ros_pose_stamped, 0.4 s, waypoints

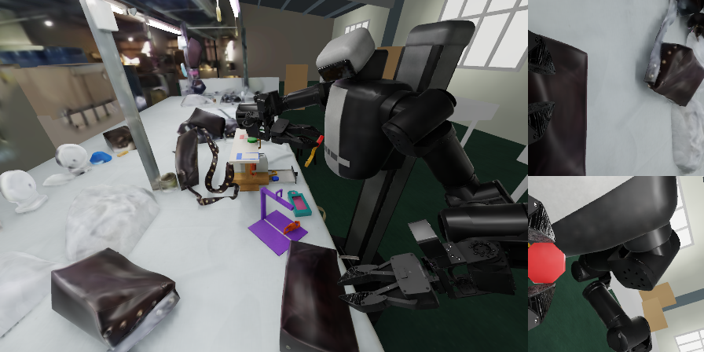R 186 57 415, -80 60 -7, 58 74 -34, 42. L 264 444 209, 75 -33 -57, -38 -92 3, 27. Camera 482 658 662, -15 -84 -52, -98 18 -1
right_pose: {position: {x: 0.1859, y: 0.0566, z: 0.4148}, orientation: {x: -0.348, y: -0.642, z: -0.102, w: 0.675}}
right_gripper: {position: 0.0415}
left_pose: {position: {x: 0.2641, y: 0.4443, z: 0.2089}, orientation: {x: 0.872, y: -0.166, z: 0.450, w: 0.101}}
left_gripper: {position: 0.0272}

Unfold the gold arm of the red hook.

right_pose: {position: {x: 0.1871, y: 0.0585, z: 0.4159}, orientation: {x: -0.342, y: -0.642, z: -0.102, w: 0.678}}
right_gripper: {position: 0.0000}
left_pose: {position: {x: 0.3234, y: 0.3523, z: 0.2563}, orientation: {x: 0.788, y: -0.312, z: 0.500, w: 0.180}}
left_gripper: {position: 0.0260}
